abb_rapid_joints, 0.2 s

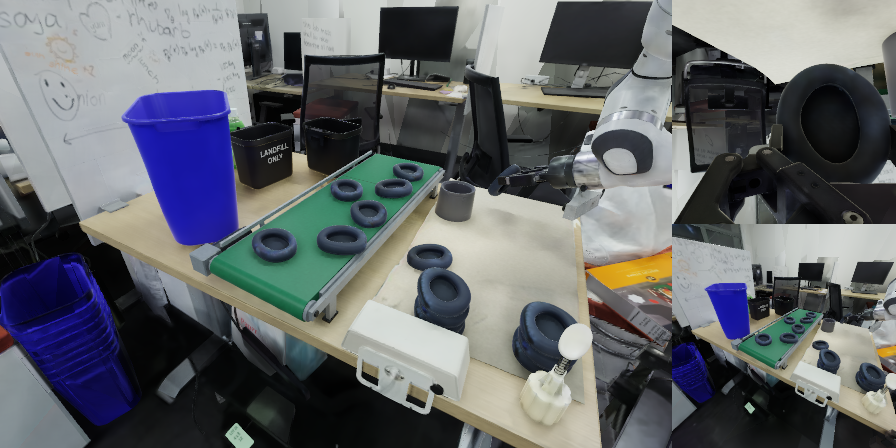R joints -8 42 -31 -114 130 123 -140, 634 -342 102, 90 6 -44, -5 100 3, 76. Camera 180 481 465, 72 -45 -53, -53 -85 0
MoveAbsJ [-8.2,42.3,-30.6,-113.9,129.9,122.5,-140.1], vmax, fine, tool0;
g_MoveTo 75.9;

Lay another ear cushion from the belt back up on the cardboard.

MoveAbsJ [-9.7,47.4,-30.0,-108.9,131.5,120.1,-142.0], vmax, fine, tool0;
g_MoveTo 55.2;
